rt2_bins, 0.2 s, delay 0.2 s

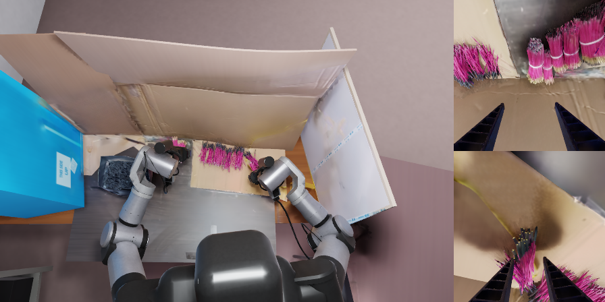R 411 -175 33, 19 7 -98, -34 94 1, 40. L 529 149 131, 40 -11 -91, 25 97 -1, 70. Camera 124 -14 1261, 31 -3 -95, -12 -99 -1

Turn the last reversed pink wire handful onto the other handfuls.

0 128 128 125 128 128 128 159 128 128 128 128 128 128 83
